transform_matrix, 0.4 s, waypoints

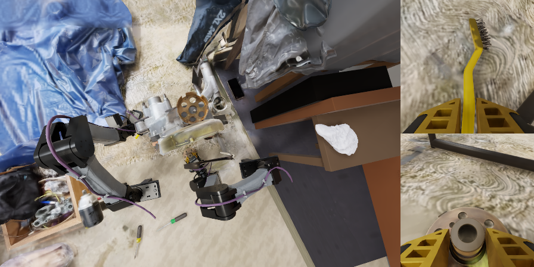R 109 33 27, 83 38 -41, 44 -89 6, 31. L 359 266 42, 39 -52 -76, -53 -80 28, 11. Camera 174 33 849, 8 -10 -99, -18 -98 9
right matrix: 0.347 0.445 0.826 0.109 0.235 -0.893 0.383 0.033 0.908 0.062 -0.414 0.027; gripper: 0.031
left matrix: 0.759 -0.525 0.386 0.359 -0.292 -0.803 -0.519 0.266 0.582 0.281 -0.763 0.042; gripper: 0.011

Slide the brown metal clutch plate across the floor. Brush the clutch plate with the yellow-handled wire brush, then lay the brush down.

right matrix: 0.274 0.705 0.655 -0.004 0.300 -0.709 0.638 0.056 0.914 0.021 -0.406 0.031; gripper: 0.000
left matrix: 0.951 -0.157 0.268 0.287 -0.051 -0.930 -0.364 0.324 0.306 0.333 -0.892 0.135; gripper: 0.000
